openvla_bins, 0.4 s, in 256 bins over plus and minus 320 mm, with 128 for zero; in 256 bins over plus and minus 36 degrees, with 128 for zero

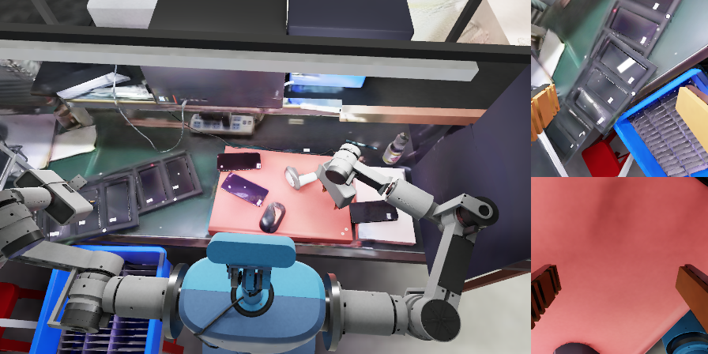R 230 75 1127, 0 48 88, 44 79 -43, 68. L -477 44 818, -9 0 100, 73 68 7, 68. Camera 1151, 0 -48 -88

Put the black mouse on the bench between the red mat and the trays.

128 128 128 128 128 128 255 147 128 140 97 74 146 255
